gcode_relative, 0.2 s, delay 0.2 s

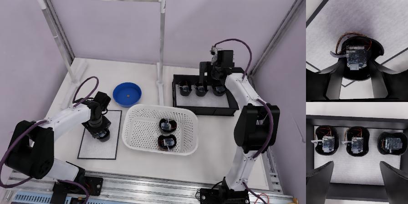R 526 -243 165, 71 8 -70, 12 -99 0, 78. L 235 262 52, 18 23 -95, 80 -60 1, 43. Camera -128 1 874, 56 3 -83, 9 -100 3

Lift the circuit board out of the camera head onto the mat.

T1 G91 G1 X0.0 Y0.0 Z0.0 A0.0 B0.0 C0.0 S76.7
T2 G91 G1 X0.2 Y-0.7 Z-0.7 A0.1 B0.1 C0.0 S43.5
